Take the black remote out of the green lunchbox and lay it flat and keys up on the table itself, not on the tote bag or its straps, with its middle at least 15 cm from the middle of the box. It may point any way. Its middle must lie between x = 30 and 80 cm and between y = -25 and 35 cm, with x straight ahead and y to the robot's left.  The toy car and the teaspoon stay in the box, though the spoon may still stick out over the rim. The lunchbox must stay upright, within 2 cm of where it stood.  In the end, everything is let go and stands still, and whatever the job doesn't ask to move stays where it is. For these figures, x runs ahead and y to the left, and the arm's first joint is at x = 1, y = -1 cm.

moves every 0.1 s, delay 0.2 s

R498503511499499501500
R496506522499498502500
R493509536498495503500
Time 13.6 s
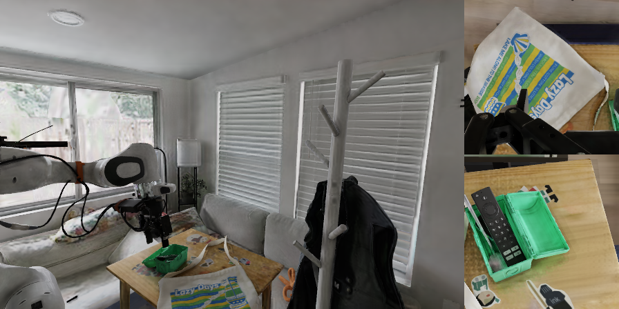C507 R443605438518598491422520560088e349546357

R491511547497494505500
R492511547497494505500
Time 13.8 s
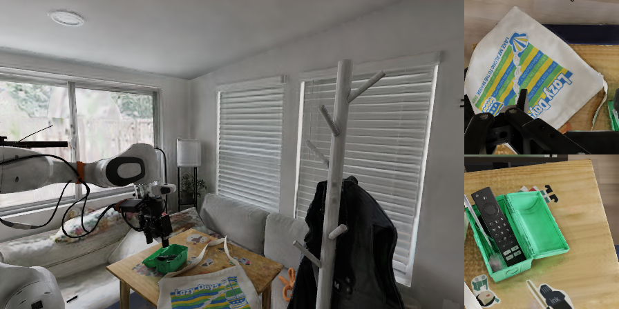C507 R442606440517598490421520558088e350545358

R492512549496494507491
R492513550496493508491
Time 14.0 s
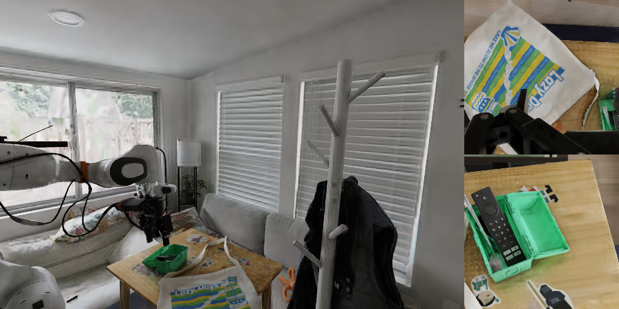C507 R441608445516598489419519555088e353543361

R492513549495492508493
R492514549494490509486
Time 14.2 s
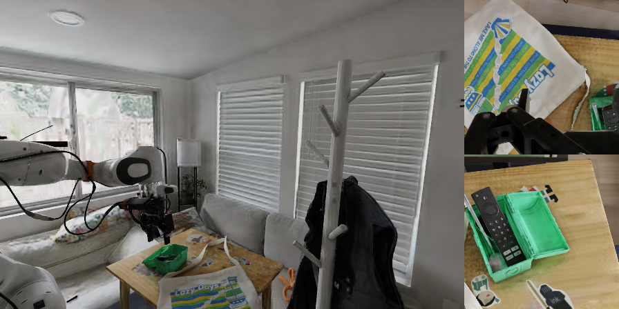C507 R439610452514598487416518551082e357540365

R492516550494489511486
R492514545494489511489
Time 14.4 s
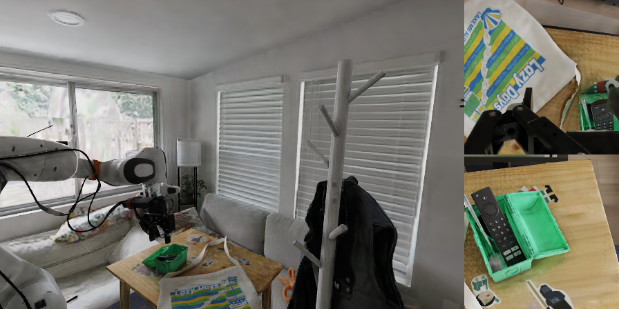C507 R438612458511598485414517548077e362537370

R492515542493489511487
R492514537493489510488
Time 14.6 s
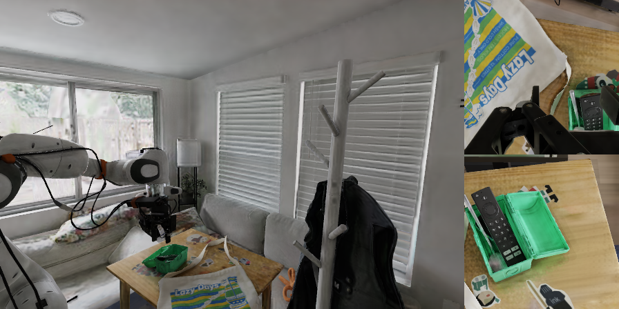C507 R437615465508598483411515542064e367535376

R491512533494490510491
R492510529495492509500
